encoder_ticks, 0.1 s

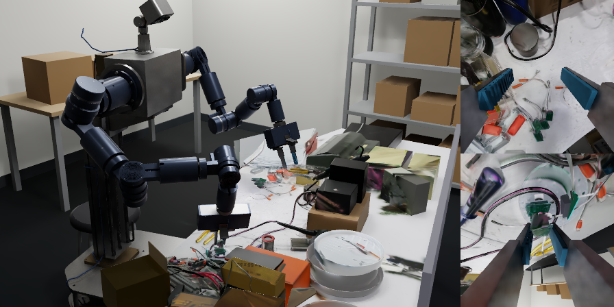R joints 151 -70 29 58 82 -91 -88, 422 -322 50, -23 33 -91, -87 -50 4, 21. L joints -118 -102 125 -97 -3 104 -12, 523 218 137, 35 -18 -92, -44 -90 0, 63. Camera 950 -1678 884, -32 88 -34, 94 34 0
3763,1251,2380,2708,2976,1008,1046,21,708,890,3465,943,2017,3228,1912,63

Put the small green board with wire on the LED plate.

3749,1240,2394,2690,2956,1012,1033,36,708,890,3465,943,2017,3228,1912,63
